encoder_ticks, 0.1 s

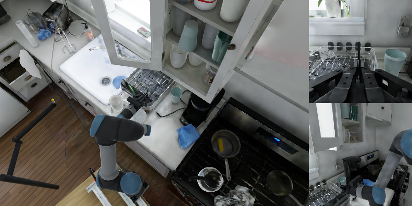R joints -150 -61 130 -236 -114 6, 498 323 215, 97 9 -21, 9 -100 -1, 4. Camera 3 -178 1457, 35 29 -89, 64 -76 0
337,1355,3522,-632,755,2111,4

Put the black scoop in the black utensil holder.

337,1399,3525,-676,756,2111,0
